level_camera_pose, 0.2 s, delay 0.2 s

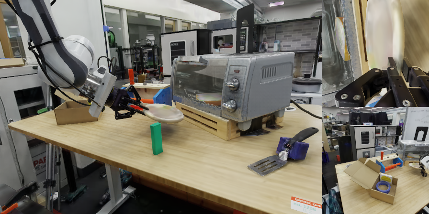R -77 215 691, 81 54 24, -52 84 -15, 13. Camera 296, -2 29 96, 100 7 0
R481554423581554524448584485013

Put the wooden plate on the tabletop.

R482562424581553524449585485000
